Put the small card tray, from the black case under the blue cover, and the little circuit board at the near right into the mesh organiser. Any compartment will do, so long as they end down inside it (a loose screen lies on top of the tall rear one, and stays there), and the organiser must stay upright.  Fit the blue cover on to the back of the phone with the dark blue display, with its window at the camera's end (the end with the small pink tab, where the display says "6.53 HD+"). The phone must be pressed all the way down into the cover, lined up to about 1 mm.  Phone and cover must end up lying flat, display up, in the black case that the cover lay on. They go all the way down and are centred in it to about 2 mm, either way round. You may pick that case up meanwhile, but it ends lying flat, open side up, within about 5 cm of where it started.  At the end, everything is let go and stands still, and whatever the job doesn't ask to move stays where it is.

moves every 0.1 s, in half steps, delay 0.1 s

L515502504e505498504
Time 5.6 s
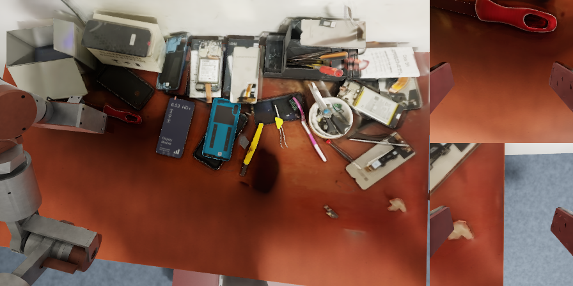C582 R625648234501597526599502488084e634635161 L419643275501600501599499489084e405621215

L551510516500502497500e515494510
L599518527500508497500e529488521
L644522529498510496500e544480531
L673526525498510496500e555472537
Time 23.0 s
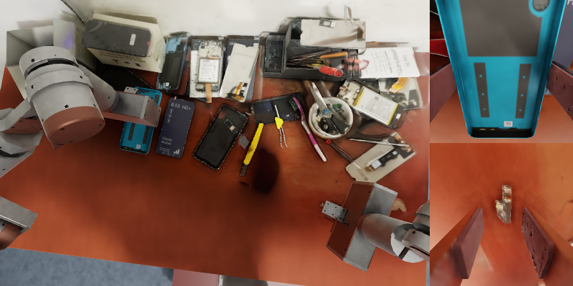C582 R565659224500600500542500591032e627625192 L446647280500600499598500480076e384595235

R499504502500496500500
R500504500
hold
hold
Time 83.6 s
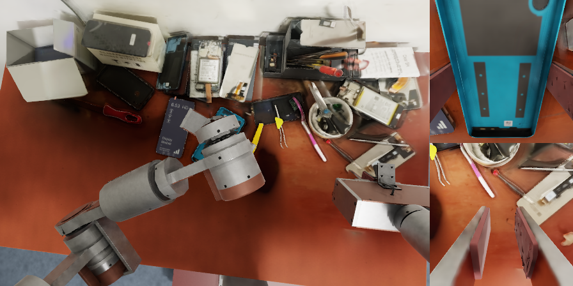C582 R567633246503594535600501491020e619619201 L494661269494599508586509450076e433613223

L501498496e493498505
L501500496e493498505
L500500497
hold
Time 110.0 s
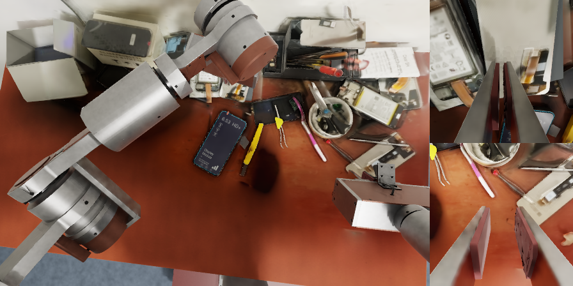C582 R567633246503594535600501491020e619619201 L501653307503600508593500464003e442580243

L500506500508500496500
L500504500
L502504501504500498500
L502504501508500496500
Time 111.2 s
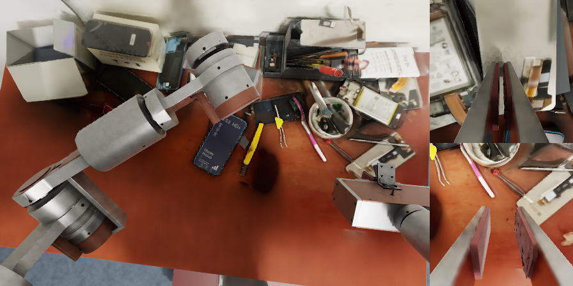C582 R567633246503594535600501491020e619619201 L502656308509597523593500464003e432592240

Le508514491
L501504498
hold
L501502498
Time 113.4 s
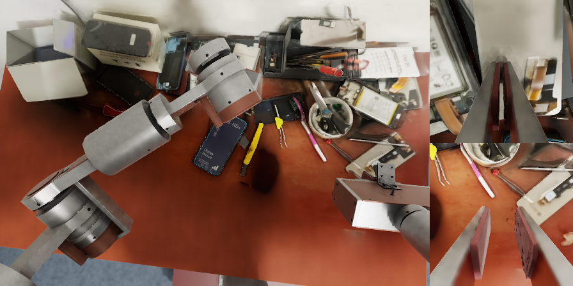C582 R567633246503594535600501491020e619619201 L503658308509597524593501464002e434594238

L508500496
L508500496
L507500495
L505500497
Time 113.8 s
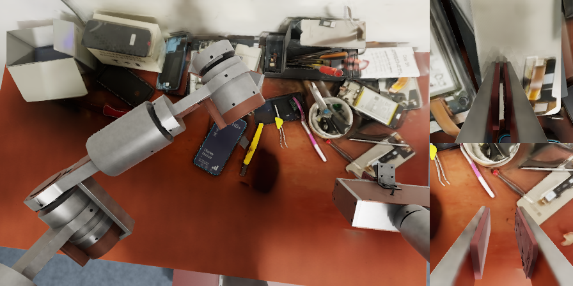C582 R567633246503594535600501491020e619619201 L505658307509597524593501464002e435594238

L505500497
L505500497
L504500498
L504502498
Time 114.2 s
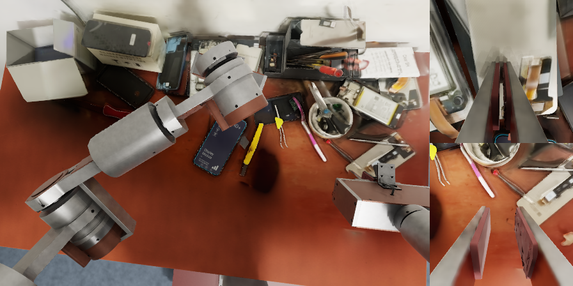C582 R567633246503594535600501491020e619619201 L506658307509597524593500464002e435594238

L505502497
L505500497
L504500498
L504500498
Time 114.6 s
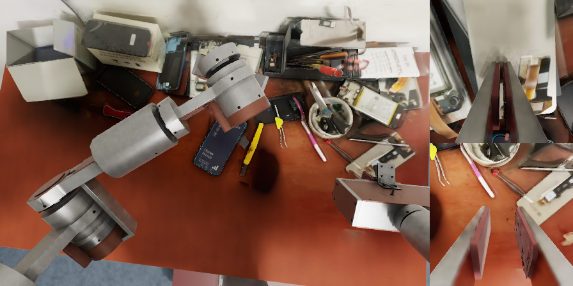C582 R567633246503594535600501491020e619619201 L507658307509597524593501464002e436594238

L505500497
L505500497
L504500498
L504500498
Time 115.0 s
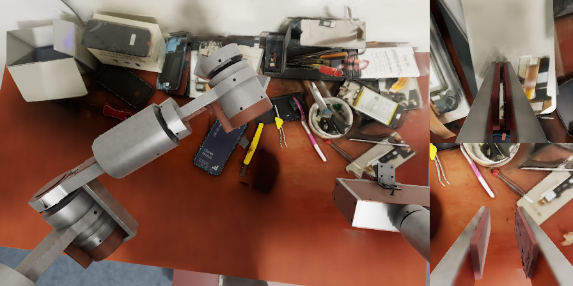C582 R567633246503594535600501491020e619619201 L507658306509597524593501464002e437594238

L504500498
hold
hold
hold
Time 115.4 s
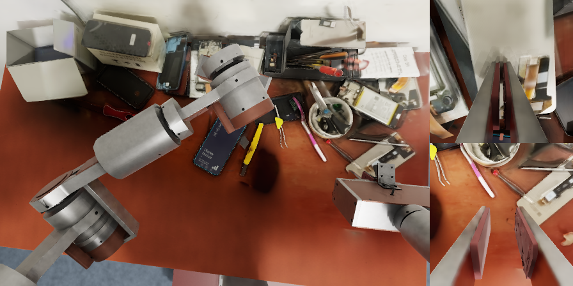C582 R567633246503594535600501491020e619619201 L508658306509597524593501464002e437594238

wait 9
L500472500500500500540
L500444500500500500540
L499432494500500500540
L499428489500500500540
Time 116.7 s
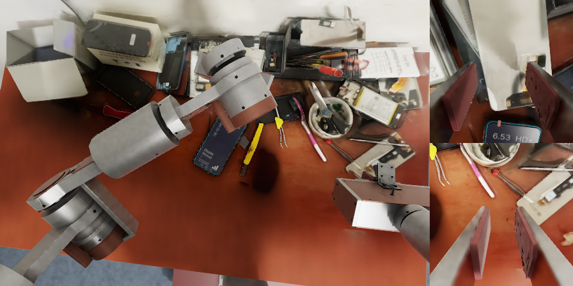C582 R567633246503594535600501491020e619619201 L509652305509597524593500463047e437592239

L497428487500500500531
L499428489500500500510
L499458494
L500488500
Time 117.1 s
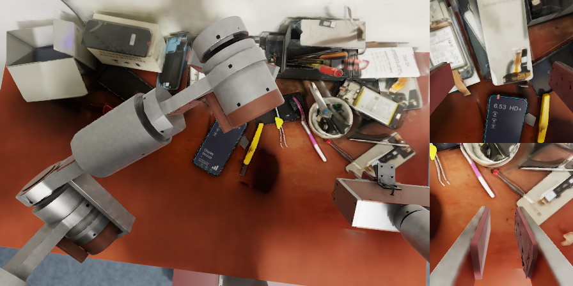C582 R567633246503594535600501491020e619619201 L508638302509597524593500463083e437588241

hold
hold
hold
hold
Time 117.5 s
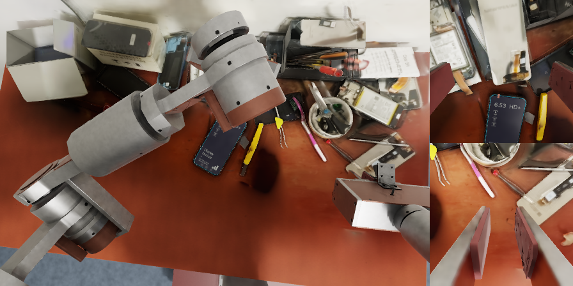C582 R567633246503594535600501491020e619619201 L508636303509597524593500463083e437587241

hold
hold
hold
hold
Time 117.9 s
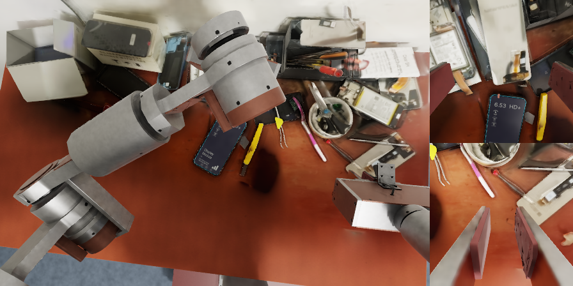C582 R567633246503594535600501491020e619619201 L508636303509597524593500463083e437587241

hold
hold
hold
hold
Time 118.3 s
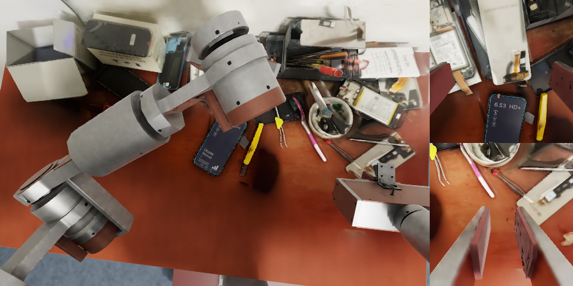C582 R567633246503594535600501491020e619619201 L508636303509597524593500463083e437587241

done
